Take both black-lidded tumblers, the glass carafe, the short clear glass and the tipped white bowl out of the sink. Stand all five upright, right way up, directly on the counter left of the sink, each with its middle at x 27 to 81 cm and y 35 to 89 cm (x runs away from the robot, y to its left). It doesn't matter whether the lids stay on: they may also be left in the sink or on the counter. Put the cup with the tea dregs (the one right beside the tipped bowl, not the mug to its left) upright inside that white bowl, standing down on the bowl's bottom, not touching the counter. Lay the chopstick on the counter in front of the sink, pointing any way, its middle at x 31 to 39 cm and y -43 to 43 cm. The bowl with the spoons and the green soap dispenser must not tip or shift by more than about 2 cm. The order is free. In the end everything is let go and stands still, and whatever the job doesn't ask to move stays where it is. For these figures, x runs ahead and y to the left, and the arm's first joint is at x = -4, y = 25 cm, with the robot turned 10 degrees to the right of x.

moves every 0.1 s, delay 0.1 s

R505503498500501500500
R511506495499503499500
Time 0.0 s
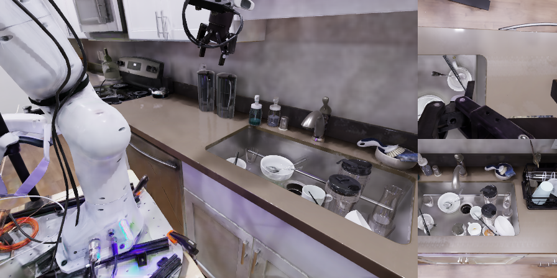C528 R504526436476597508427476564087e435462348

R525514489498506498500
R537521483498509496500
R553531477497512495500
R562538473497515494500
R569542471496517493500
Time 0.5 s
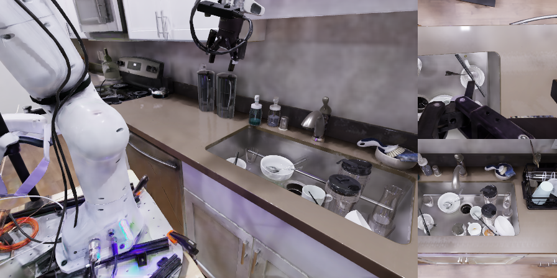C528 R515531431479597507431480570087e437462349

R571543470496517493500
R571543471495517493500
R571542471495517493500
R572541471495518493500
R573540471495518493500
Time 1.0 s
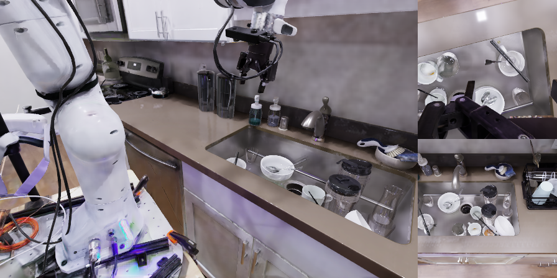C528 R541548419487599506447488584087e447463355

R574539471495518493500
R576539472495518492500
R577539472494518492500
R577540472494518492500
R577541473494518492500
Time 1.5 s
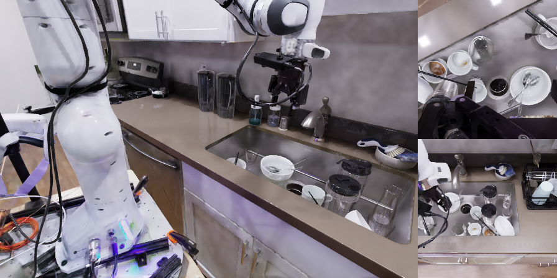C528 R566563407496600502466497594087e461467361

R578542473495518493500
R577544473496513495500
R578545472497508496500
R577547474498504497500
R577549476
